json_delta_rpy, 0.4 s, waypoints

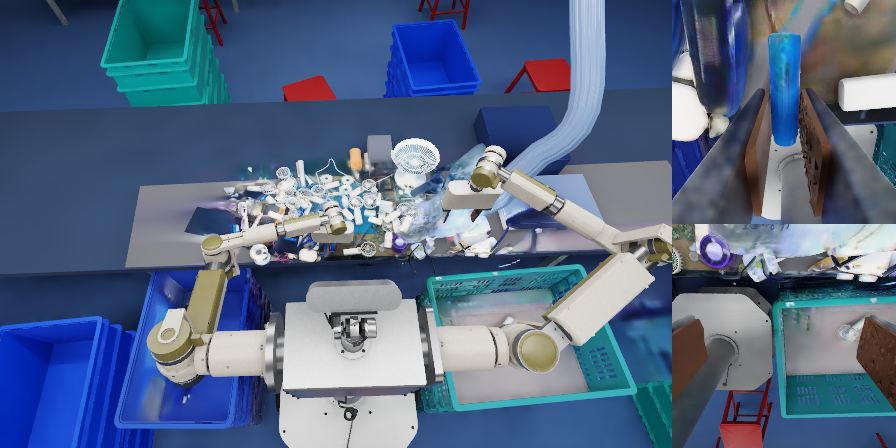R 424 -363 334, -2 1 -100, 1 -100 -1, 84. L 459 42 56, 0 0 -100, -4 -100 0, 14. Camera -131 25 1338, 47 0 -88, -2 -100 -1

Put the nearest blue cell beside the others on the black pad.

{"right": {"rotation": {"roll": 0.0, "pitch": 0.1, "yaw": 0.0}}, "left": {"position": {"x": 16.0, "y": 49.8, "z": -1.3}, "rotation": {"roll": 0.1, "pitch": 0.0, "yaw": -25.1}, "grip": 0.12}}
